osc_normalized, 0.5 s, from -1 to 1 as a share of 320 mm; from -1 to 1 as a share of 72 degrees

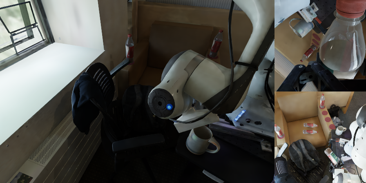R 200 150 156, -6 -86 -51, 70 33 -63, 62. Camera 119 683 588, 43 -63 -65, -82 -57 1

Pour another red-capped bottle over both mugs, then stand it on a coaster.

[0.155, -0.607, -0.005, -0.079, 0.045, -0.175, 0.50]
